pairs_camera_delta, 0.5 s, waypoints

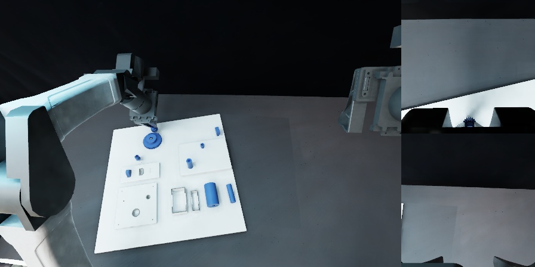R 309 -22 380, 12 -24 96, 99 1 -12, 73. L -158 -26 658, 12 15 98, 99 3 -13, 12. Camera 561, -9 -56 -82

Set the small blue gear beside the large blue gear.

R: position x=+0 y=+0 z=+0 rotation rx=-0.1 ry=+0.0 rz=+0.0 grip=+1 | L: position x=+2 y=+5 z=+14 rotation rx=-0.1 ry=-0.3 rz=+0.7 grip=-12
